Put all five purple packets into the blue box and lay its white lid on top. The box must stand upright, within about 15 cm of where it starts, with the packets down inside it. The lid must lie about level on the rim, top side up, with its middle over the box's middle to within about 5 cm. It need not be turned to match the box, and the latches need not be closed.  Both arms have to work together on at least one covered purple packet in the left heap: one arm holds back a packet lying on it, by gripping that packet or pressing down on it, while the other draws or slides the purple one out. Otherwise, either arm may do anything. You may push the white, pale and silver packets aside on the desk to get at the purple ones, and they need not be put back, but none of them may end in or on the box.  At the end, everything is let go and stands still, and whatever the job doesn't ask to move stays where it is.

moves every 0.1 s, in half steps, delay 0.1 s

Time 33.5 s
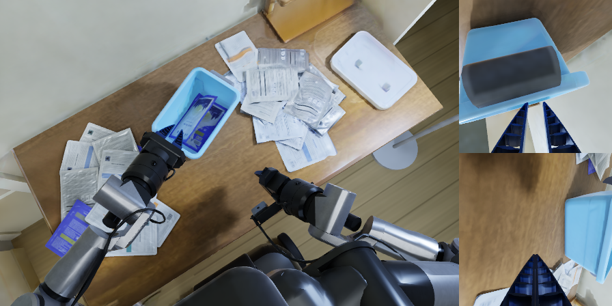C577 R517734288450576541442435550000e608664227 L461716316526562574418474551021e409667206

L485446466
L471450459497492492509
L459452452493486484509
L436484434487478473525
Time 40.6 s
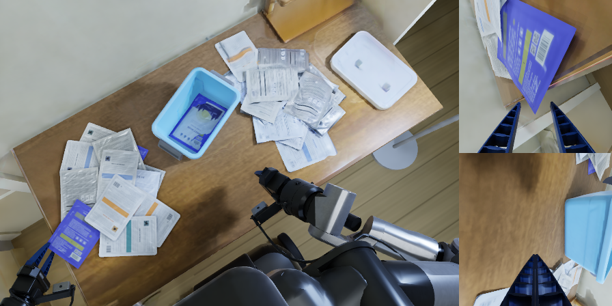C577 R517734288450576541442435550000e608664227 L365751237512557582491582444043e405675152

L508498523500502500463
L504494510501502498463
L501496503500500500471
L502496501500500500486
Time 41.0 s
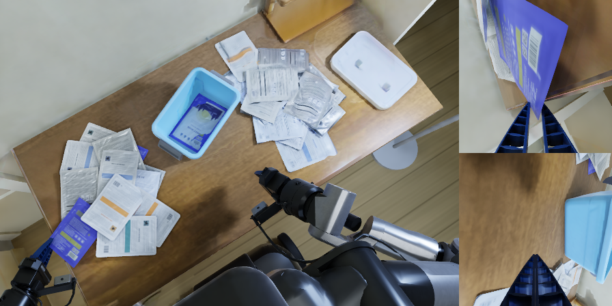C577 R517734288450576541442435550000e608664227 L365750241513556582491583445012e405675153

L501496496500500500489
L500494494500502500490
L491474479498500499491
L483454467
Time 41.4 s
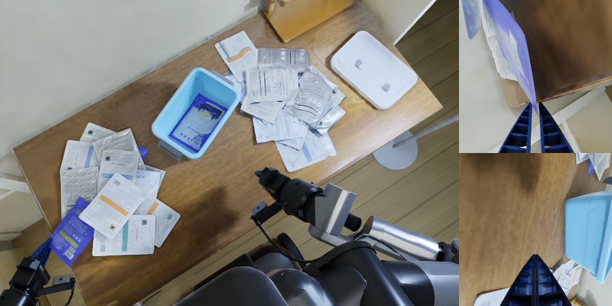C577 R517734288450576541442435550000e608664227 L365747240514556582492583445009e405673151

L472452452499500502492e497478464
L469460443499500502494e500484472
L468460444
L469456447
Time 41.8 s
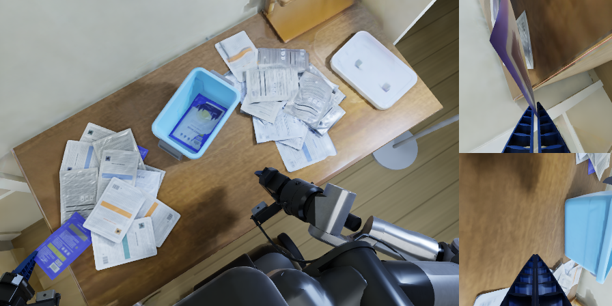C577 R517734288450576541442435550000e608664227 L360738232513556582491583445004e404668145

L480434464
L487416478
L493444491
L498484495
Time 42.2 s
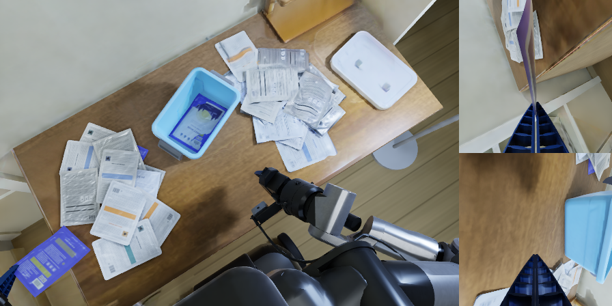C577 R517734288450576541442435550000e608664227 L356725226513556582491583445002e402661138

L503502497
hold
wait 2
L533482537505496504499
L565462575508492507499
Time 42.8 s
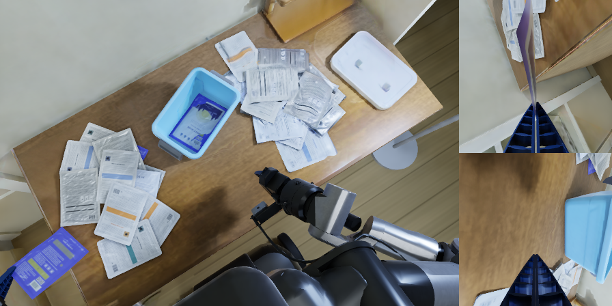C577 R517734288450576541442435550000e608664227 L357723227511556582491583445002e403659137

L588452588510494508499
L586454586512494509499e511488477
L589458585510494508499e497478492
L588456588510492508499
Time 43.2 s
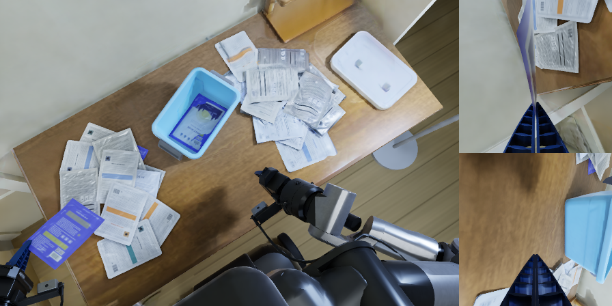C577 R517734288450576541442435550000e608664227 L372714245502550587490586450002e404655132

L591464585510502506499
L560474550505502509499
L550472548505496509499e442404582
L528478533502492507499e468446558
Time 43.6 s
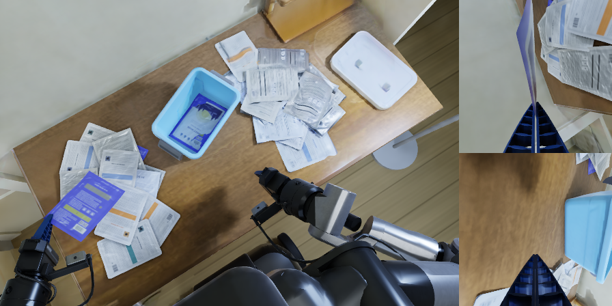C577 R517734288450576541442435550000e608664227 L387706260495543590487589456002e393640142

L552474553504492506499
L569464577509492510499
L591458590510494506499
L588460587510492506499
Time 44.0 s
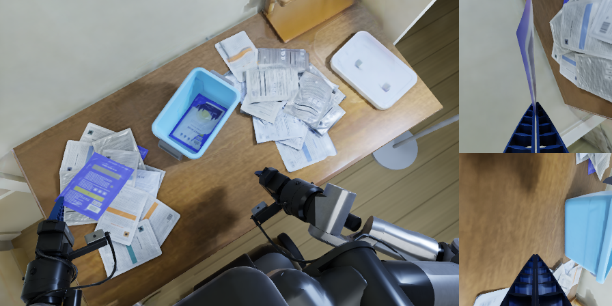C577 R517734288450576541442435550000e608664227 L398700273486539591484590459002e389640157

L591464590506496507499
L597466592502502505499
L602464596493508506499
L605468599484512509499
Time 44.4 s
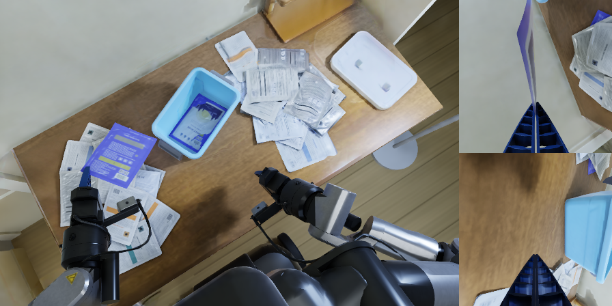C577 R517734288450576541442435550000e608664227 L414695289483538591481589459002e390650175

L604468601484514509499
L603472599484514509499
L601480594481512510499e560464636
L600482591481512510499e572456627
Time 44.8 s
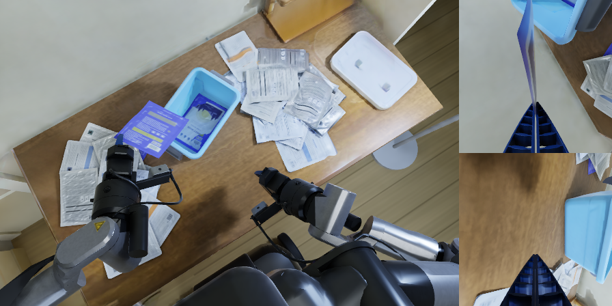C577 R517734288450576541442435550000e608664227 L437691310488552585471580447002e400648206

L598482590481514510499
L598482590481512510499
L580504575486510507499
L563528557490508504499
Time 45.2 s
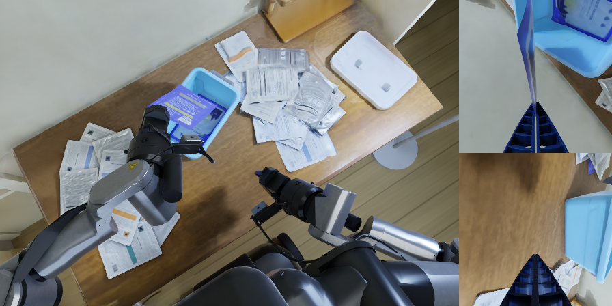C577 R517734288450576541442435550000e608664227 L453690325491562578463571440002e413642225

L529568531492502503499
L516586515
L503592503
L506582502
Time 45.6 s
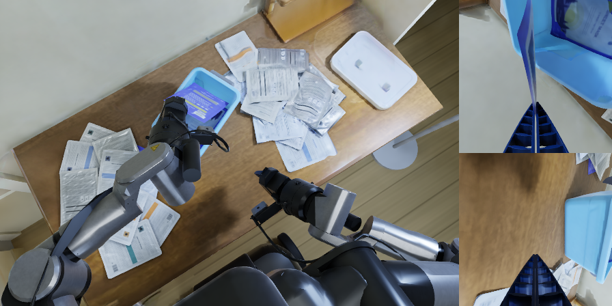C577 R517734288450576541442435550000e608664227 L459703332491564576460568438002e424646230

L507568505e521526502
L507562505e523522503
L504534506
L504512501
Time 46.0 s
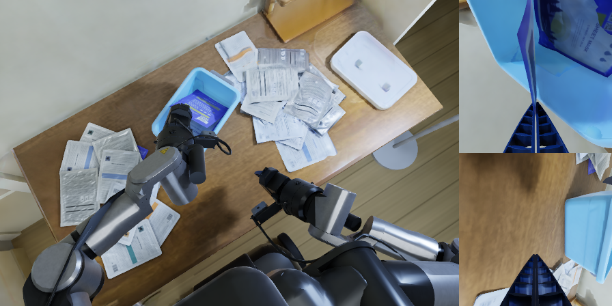C577 R517734288450576541442435550000e608664227 L460716333491565576460568438002e427652231

hold
hold
hold
L502498501502502501521
L502498501502502501521
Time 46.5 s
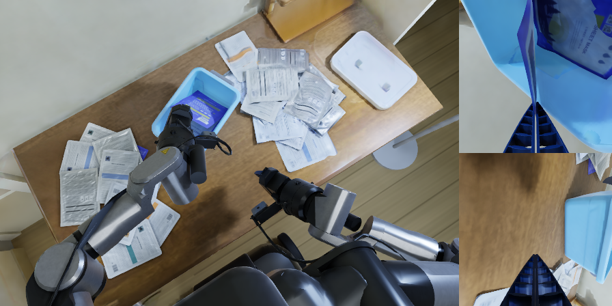C577 R517734288450576541442435550000e608664227 L461716333491564576460568438007e427652230

L503476482500500500515
Re493510486 L501452466
Re492512482 L502438467
L502440468
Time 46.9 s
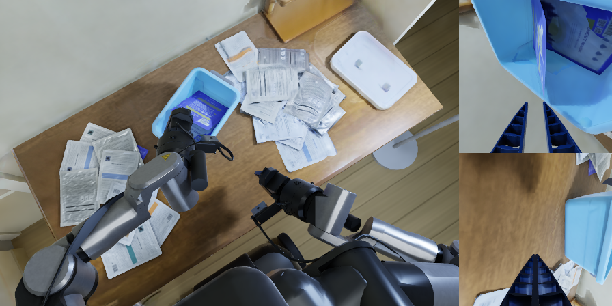C577 R517734288450576541442435550000e607665226 L461711328491565576460567438022e424651229

L472454472513486494500
L442466477524472488500
L413504474531458482492
L401528472537450478492
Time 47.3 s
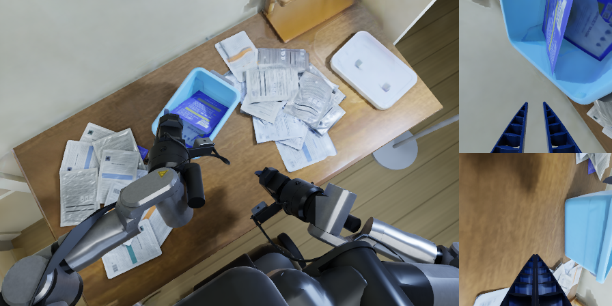C577 R517734288450576541442435550000e607666225 L451702323481553583478580444019e418653224

Re491512484 L395544467537448478490
Re491512484 L397546468536448480494
L398544468536446480495
L405544469537448478500
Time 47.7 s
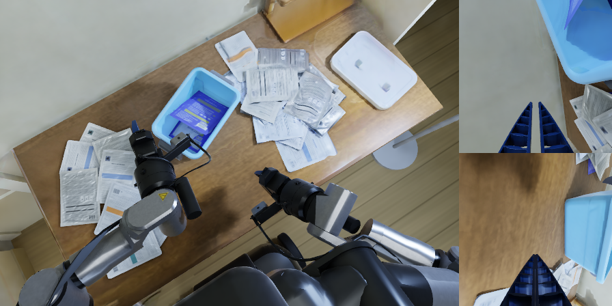C577 R517734288450576541442435550000e606667223 L432709318459536584507593464008e417666216

L411542469532450474493
L416542469526452467495
L429536474514458454500
Re494508489 L434532476508462443500
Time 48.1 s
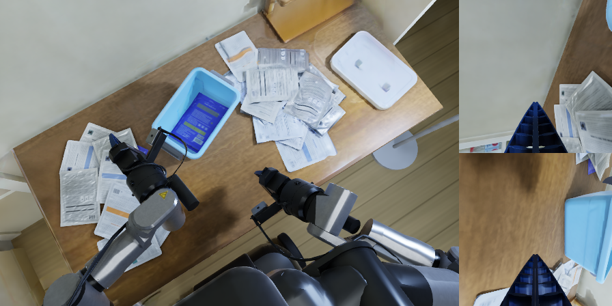C577 R517734288450576541442435550000e606667223 L414717312438531572537593491000e422675212

Re492510488 L437526479506464440500
L438528478506464440500
R456496524506486513500 L442528479508464441500
R414492550511474526500 L442530477507464438500
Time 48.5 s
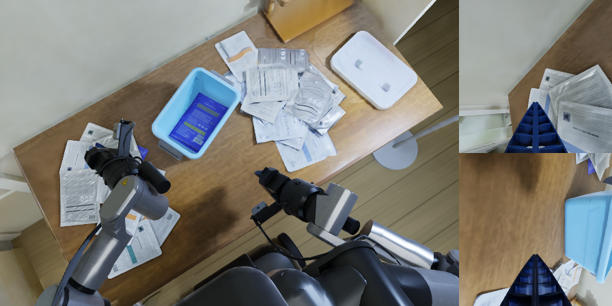C577 R513733289445574540443433547000e605669226 L401725307442559556576563513000e418675209

R403496567520474531500 L440530476506464440500
R401502571524478533500 L438528478506464440500
R412518564522484530500 L444530478506464440500
R420526561524490527500 L444530478506464440500
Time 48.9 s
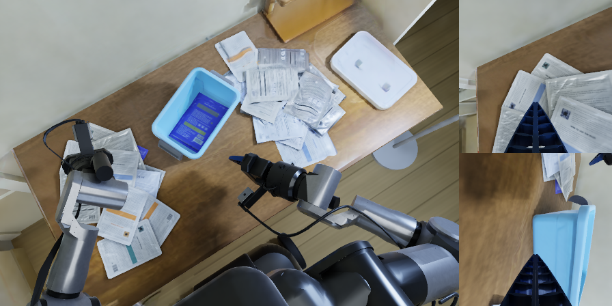C577 R496733301426555539453416529000e601672239 L392732303458578547590528533000e414674206

R438538542512496513500 L452538485505472455500
R448546527 L455544489504478469500
R469524513 L477556499501490486500
R487506506 L488564508
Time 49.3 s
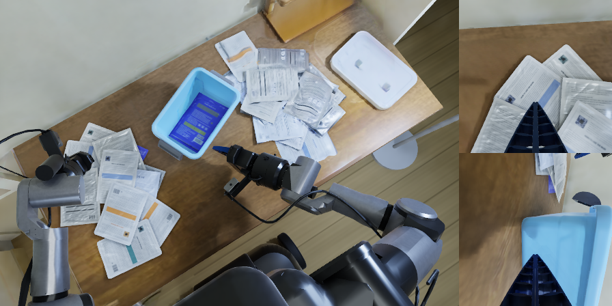C577 R485741309421546540460411522000e592679248 L382743299475587543586500550000e413672207

R496500500 L499538508
L499508502
L498494506
L499496504
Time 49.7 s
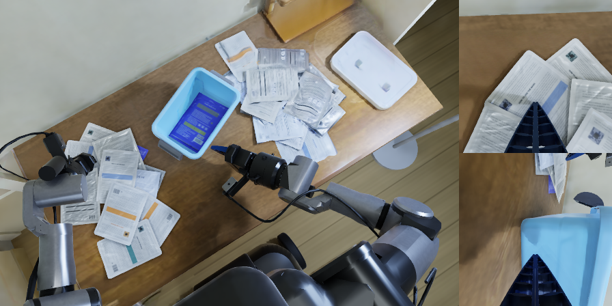C577 R484741309420545540460411522000e591680248 L382748300475587543586500550000e415672209

L499496504
L499496504
hold
hold
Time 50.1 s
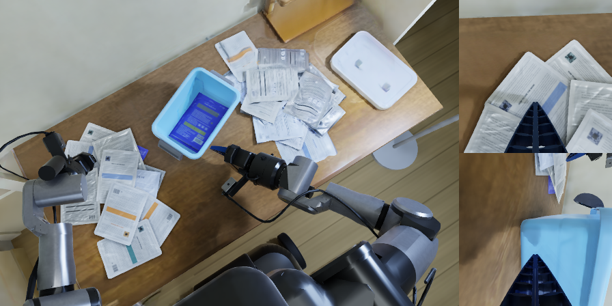C577 R484741309420545540460411521000e590680248 L382748300475587543587500550000e415672209

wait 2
R487500510
R474500518
R457496526
R451498530
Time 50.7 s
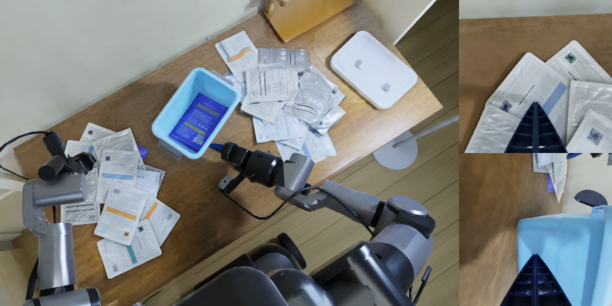C577 R481741312421546540460411522000e588681250 L382748300475587543587500550000e415672209

R446496534
R443496536
R441494535
R440494537
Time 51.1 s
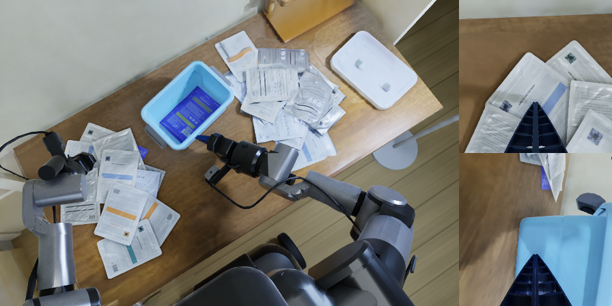C577 R469741319421546540460411522000e577685257 L382748300475587543587500550000e415672209

R440494537
R440494537
R441496535
R441496535
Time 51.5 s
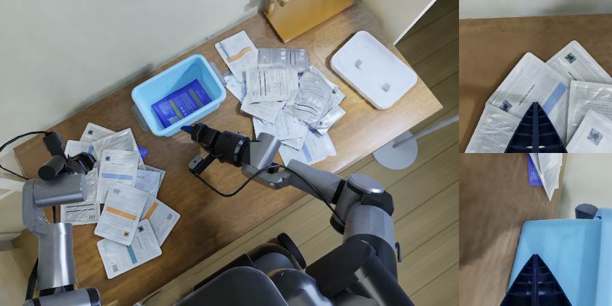C577 R458741327421546540460411522000e567685263 L382748300475587543587500550000e415672209

R463494522
R486494507
hold
hold
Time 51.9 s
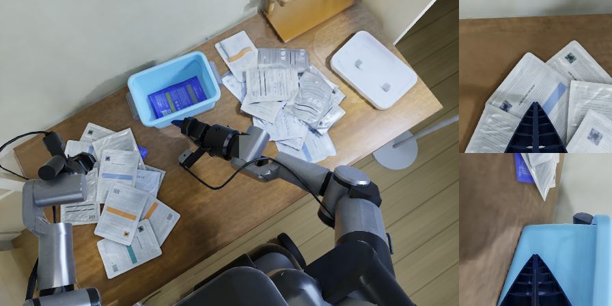C577 R454741330420545540460411521000e563684267 L382748300475587543587500550000e415672209

hold
R506490474497494503514
R512482449495488507509
R473470431489474511529
R432466428486464514523
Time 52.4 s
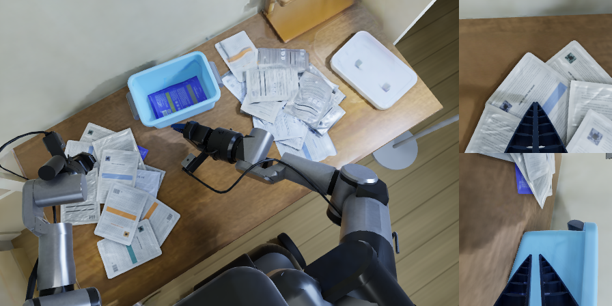C577 R454738322416543533462410523014e565681269 L382748300475587543587500550000e415672209

R446470463494474509513
R447510464512468485500
R430542444522456472500
R424548457519466480500
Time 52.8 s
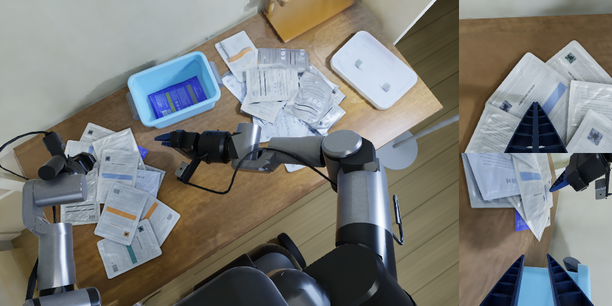C577 R442738311412546513456411516031e556668284 L382748300475587543587500550000e415672209

R442556484511484489500
R472542493504494495500
R491512496
hold
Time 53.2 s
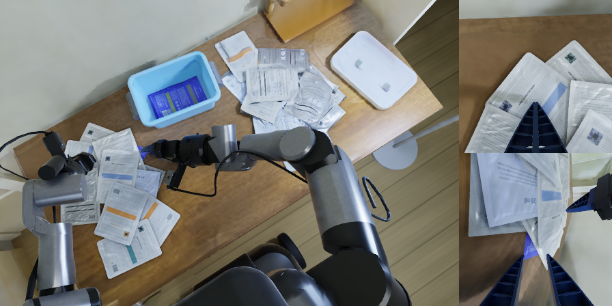C577 R433746307414551506449414505031e539666286 L382748300475587543587500550000e415672209

hold
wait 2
R500502500 L500504500
R501506498 L502506501
R501508498 L502506501
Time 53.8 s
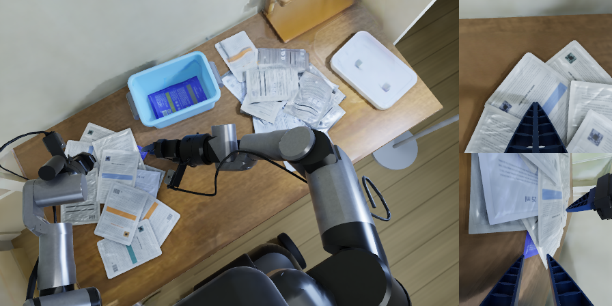C577 R433747308414551506449414504031e539666286 L382748300475587543587500550000e415672209

R501508498 L500506500
R501510498 L501506498
R500510500 L501508498
R501510498 L501508498
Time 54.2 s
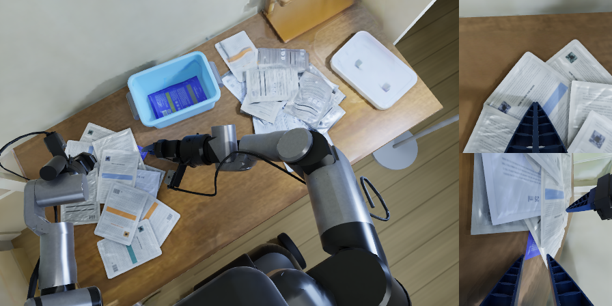C577 R433748308414551506449414504031e538666285 L382749301475587543587500550000e416672210

R501510498 L501510498
R501510498 L501508498
R500500500 L500500500
R500500500
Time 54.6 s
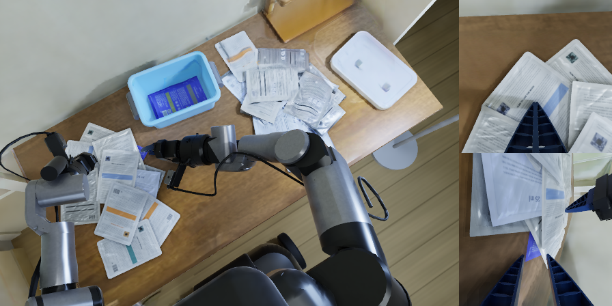C577 R432748308414550506450414504031e537667285 L382750301475586544587500550000e416672210

hold
hold
R503504497
R504504495
R504504495
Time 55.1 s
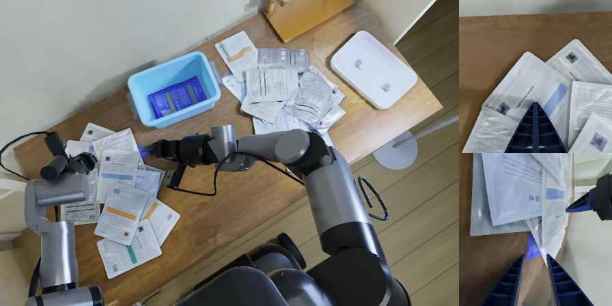C577 R432748308414551506449414504031e537666285 L382750301475587543587500550000e416672210

R503508497
R500500500
hold
hold
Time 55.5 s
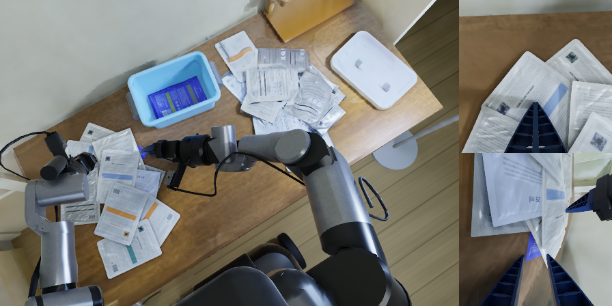C577 R432748308414551506449414504031e538667285 L382750301475587543587500550000e416672210

hold
hold
L504500489
L510500476
L512502458
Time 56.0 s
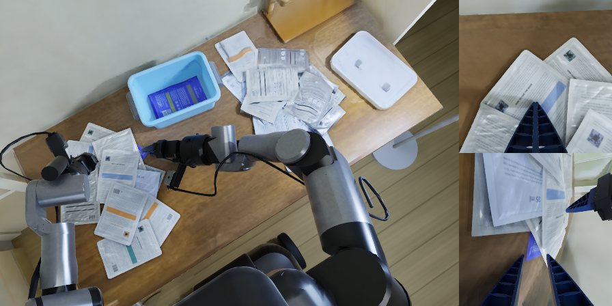C577 R432748308414551506449414504031e538666285 L383749300475587543587500550000e415673208

L517502446
L521504442
L523504442
L519508447
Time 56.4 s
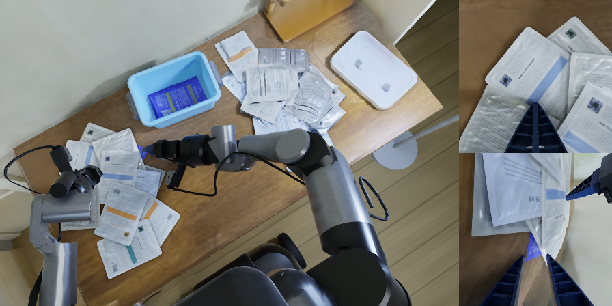C577 R432748308414551506449414504031e538666285 L388749289475586544587500550000e412679196

L517510453
L509510467
L504510480
L494508500
